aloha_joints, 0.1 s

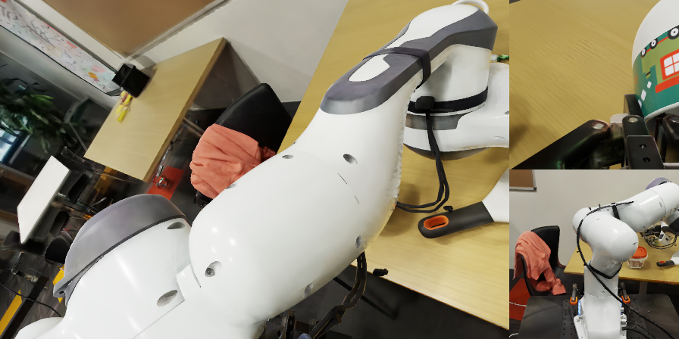R joints -63 74 39 -71 45 135 58, 727 -332 67, 75 54 -38, 58 -82 -3, 9. Camera 214 -521 585, 39 71 -59, 26 -70 -67
[-1.108, 1.292, 0.683, -1.236, 0.788, 2.349, 1.005, 0.10]

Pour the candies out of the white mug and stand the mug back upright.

[-1.108, 1.314, 0.702, -1.216, 0.802, 2.321, 1.000, 0.00]
